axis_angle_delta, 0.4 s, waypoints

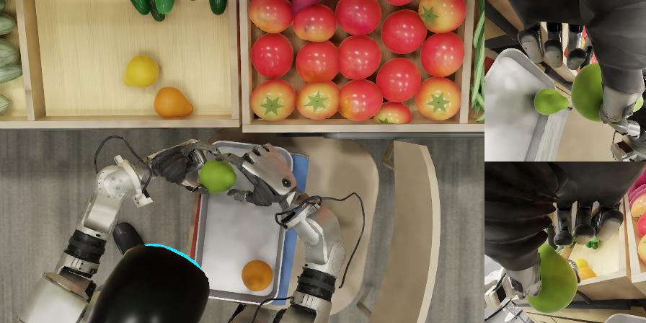R 223 12 376, -45 72 -53, -73 -64 -23, 52, tips -11 -77 143, -12 -143 139, 5 -90 99, 16 -92 90, 31 -98 80. L 206 43 347, -17 -98 -9, 85 -10 -51, 54, tips -21 73 139, -19 142 134, -3 95 93, 11 99 86, 25 101 78. Camera 359 -71 1457, -10 7 -99, 39 -92 -10

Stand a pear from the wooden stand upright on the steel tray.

right position: -0.3 0.2 -0.2; rotation: 0.55 -0.01 0.83 0.6; gripper: 3.8; thumb: 0.2 -0.6 -0.1; index: 0.2 0.7 0.0; middle: 0.0 0.0 0.0
left position: 0.0 0.0 0.0; rotation: -0.09 -0.94 -0.34 0.4; gripper: 4.8; thumb: -0.1 -0.2 0.0; index: 0.0 0.1 0.0; middle: 0.0 0.0 0.0
